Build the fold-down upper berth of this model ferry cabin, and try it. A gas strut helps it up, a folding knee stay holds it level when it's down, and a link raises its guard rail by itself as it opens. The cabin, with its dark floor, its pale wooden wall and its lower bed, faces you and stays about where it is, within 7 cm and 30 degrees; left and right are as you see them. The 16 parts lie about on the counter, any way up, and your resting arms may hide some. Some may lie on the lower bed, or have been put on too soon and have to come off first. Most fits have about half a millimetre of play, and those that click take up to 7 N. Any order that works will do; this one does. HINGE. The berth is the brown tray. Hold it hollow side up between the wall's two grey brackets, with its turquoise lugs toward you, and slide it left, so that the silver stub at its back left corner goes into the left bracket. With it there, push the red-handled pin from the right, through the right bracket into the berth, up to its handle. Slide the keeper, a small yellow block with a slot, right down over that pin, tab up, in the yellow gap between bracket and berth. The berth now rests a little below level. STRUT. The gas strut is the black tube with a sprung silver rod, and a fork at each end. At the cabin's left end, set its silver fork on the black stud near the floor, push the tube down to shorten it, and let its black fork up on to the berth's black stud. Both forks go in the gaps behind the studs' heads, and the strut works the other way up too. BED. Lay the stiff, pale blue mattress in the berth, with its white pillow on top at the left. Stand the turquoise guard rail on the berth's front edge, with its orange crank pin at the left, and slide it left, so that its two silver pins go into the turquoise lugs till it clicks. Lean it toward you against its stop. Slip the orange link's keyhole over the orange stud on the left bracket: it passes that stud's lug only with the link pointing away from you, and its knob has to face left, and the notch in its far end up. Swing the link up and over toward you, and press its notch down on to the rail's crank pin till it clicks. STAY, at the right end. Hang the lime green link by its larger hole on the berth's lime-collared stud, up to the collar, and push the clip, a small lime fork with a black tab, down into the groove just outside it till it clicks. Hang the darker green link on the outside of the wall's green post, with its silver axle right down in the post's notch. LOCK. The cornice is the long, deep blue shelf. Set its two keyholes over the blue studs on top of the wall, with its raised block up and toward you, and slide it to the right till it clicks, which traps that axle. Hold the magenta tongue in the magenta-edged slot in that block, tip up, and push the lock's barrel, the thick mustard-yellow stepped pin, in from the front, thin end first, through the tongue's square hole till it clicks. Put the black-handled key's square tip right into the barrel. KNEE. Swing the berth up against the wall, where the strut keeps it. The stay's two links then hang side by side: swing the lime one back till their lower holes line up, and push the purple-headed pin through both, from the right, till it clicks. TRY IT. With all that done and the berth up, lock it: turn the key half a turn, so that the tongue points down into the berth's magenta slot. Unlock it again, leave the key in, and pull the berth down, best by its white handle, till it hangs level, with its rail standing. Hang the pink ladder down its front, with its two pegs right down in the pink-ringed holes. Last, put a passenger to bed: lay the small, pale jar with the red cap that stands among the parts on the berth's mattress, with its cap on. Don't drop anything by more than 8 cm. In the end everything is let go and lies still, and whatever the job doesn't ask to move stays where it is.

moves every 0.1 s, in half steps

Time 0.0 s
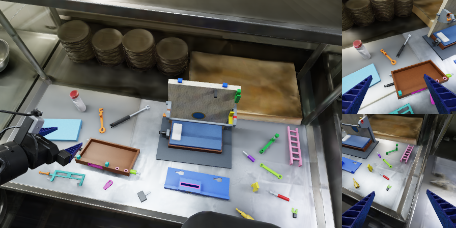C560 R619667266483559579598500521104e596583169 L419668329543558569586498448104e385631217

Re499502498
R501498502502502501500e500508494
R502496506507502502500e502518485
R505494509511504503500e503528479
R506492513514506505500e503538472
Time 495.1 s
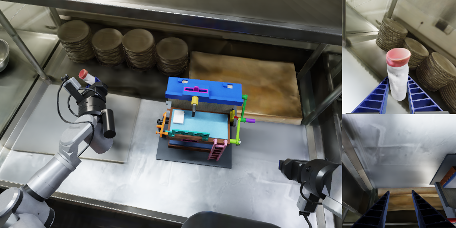C560 R591683312506590543401501512046e626605226 L425678395475524594578448535033e407658273

L629412528510496435490e538466566
L639406517507498434490e540458566
L644402503503498435490e544450565
L644398488500498438490e546442562
L642398474499498442490e548434557
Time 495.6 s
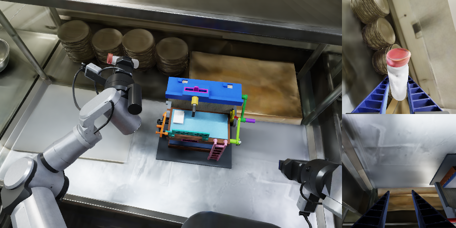C560 R591683312506590543401501512046e626605226 L460655396487534593532412536033e417646289

L637400461496498447490e546430550
L625406450493500452490e546428541
L611410441493500458490e544428534
L596420435493498467490e542428526
L583428432492496471490e541428520
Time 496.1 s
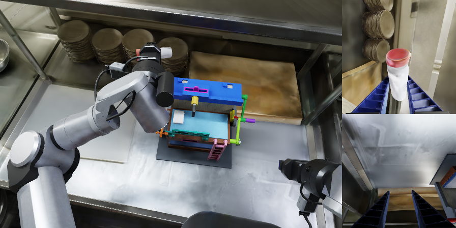C560 R591683312506590543401501512046e626605226 L488633381499543590494410543033e428628298

L567436432494496477490e535434514
L551444437495496483490e529440507
L539456444496496486490e524448504
L529466455497496490490e519460501
L520476466498498494490e515470500
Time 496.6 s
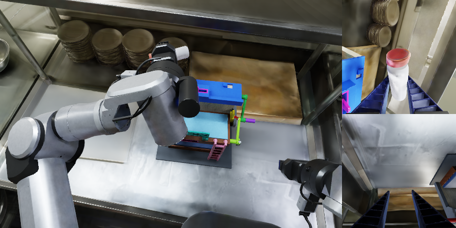C560 R591683312506590543401501512046e626605226 L498621367501547588480414547033e434614300

L513486480e508484500
L504496493e504494501
hold
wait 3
L507506496498500499490e507498502
L526512487489502499490e518490504
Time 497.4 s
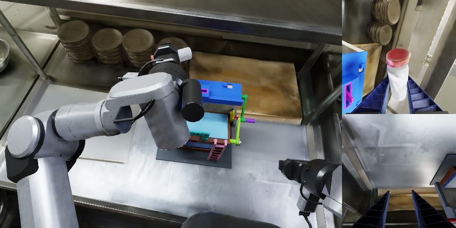C560 R591683312506590543401501512046e626605226 L500621365502549587479415548033e436612300

L550518472481508497490e534478503
L569520457474510497490e544468501
L583522439468512498490e556458500
L589518422465514499490e562452494
L586512411463512500490e565448487
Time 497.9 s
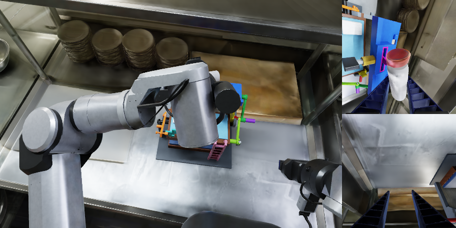C560 R591683312506590543401501512046e626605226 L519628348512572568485433573033e448603299

L581508402463510500490e566446482
L574502397465510501490e562448477
L561498401470508504490e555454475
L549494412476506502490e547460475
L536494432482504503490e536470478
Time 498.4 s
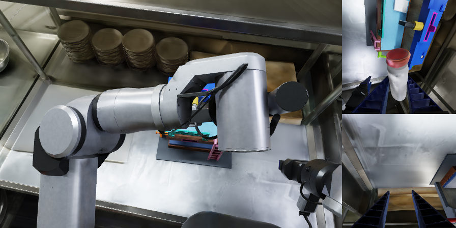C560 R591683312506590543401501512046e626605226 L535629323515589544493457590033e462592294

L521494461490502501490e521482486
L509496487e509494494
hold
hold
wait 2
L500518515e496510507
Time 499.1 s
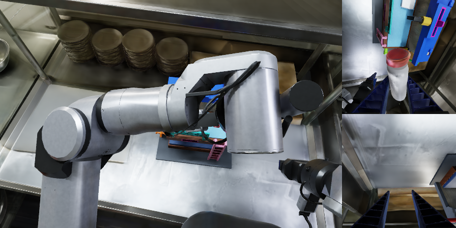C560 R591683312506590543401501512046e626605226 L537629320515590541493459591033e463591293

L493566550500498500490e481538524
L478622580e463568539
L465658586e449584541
L461654564e451580532
L469608533499502502490e464558520
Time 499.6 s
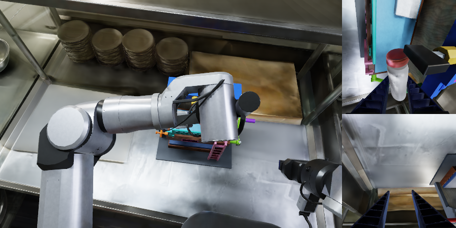C560 R591683312506590543401501512046e626605226 L532659337514590542492459591033e456605300

L486546510e483524507
L496510501
hold
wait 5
L500504500
L499510498
